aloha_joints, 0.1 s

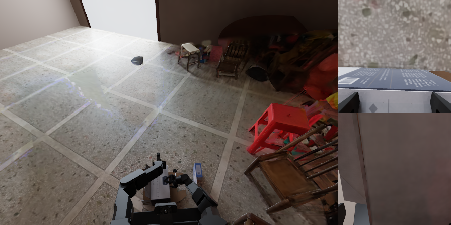R joints -28 11 46 -37 -110 28 68, 406 -1 143, -8 97 -22, -3 -23 -97, 99. L joints 54 -7 -84 58 83 53 -38, 548 58 172, 37 3 -93, 6 -100 -1, 69. Camera -48 -16 1464, 70 -3 -71, -5 -100 -1
[0.935, -0.124, -1.471, 1.008, 1.451, 0.926, -0.663, 0.69, -0.486, 0.186, 0.804, -0.638, -1.919, 0.494, 1.180, 0.99]

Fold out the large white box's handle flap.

[0.925, -0.123, -1.479, 1.002, 1.455, 0.916, -0.676, 0.70, -0.458, 0.232, 0.795, -0.733, -1.926, 0.473, 1.149, 0.99]
